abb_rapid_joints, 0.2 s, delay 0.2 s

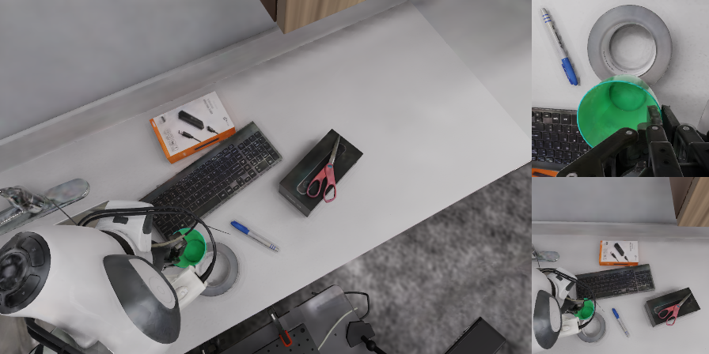R joints 23 -22 -17 -146 -18 125 7, 422 12 158, 3 -14 -99, -18 97 -14, 4. Camera 302 -132 776, 28 -15 -95, -48 -88 0
MoveAbsJ [23.2,-21.6,-17.4,-145.7,-18.1,125.0,7.3], vmax, fine, tool0;
g_MoveTo 3.6;

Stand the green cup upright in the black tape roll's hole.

MoveAbsJ [20.3,-27.3,-15.5,-152.6,-19.2,124.7,18.1], vmax, fine, tool0;
g_MoveTo 0.1;
